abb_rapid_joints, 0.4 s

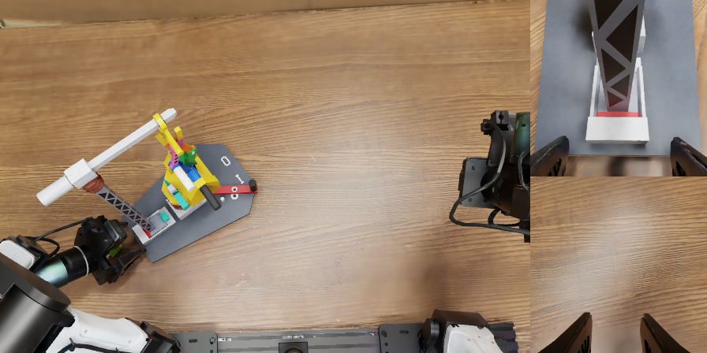R joints -8 63 69 -71 -1 0, 247 -283 237, 44 -6 -89, -13 -99 0, 32. L joints 54 104 42 -50 49 116, 213 322 32, 47 -65 -60, -81 -59 0, 66. Camera 34 27 900, 33 2 -94, -4 -100 -4
T_ROB_R: MoveAbsJ [-7.7,63.0,69.1,-71.1,-0.8,0.4], vmax, fine, tool0;
T_ROB_R: g_MoveTo 31.8;
T_ROB_L: MoveAbsJ [53.9,104.4,42.0,-49.7,49.2,116.4], vmax, fine, tool0;
T_ROB_L: g_MoveTo 65.5;

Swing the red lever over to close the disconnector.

T_ROB_R: g_MoveTo 32.0;
T_ROB_L: MoveAbsJ [52.1,106.4,41.0,-45.9,51.1,115.0], vmax, fine, tool0;
T_ROB_L: g_MoveTo 65.9;
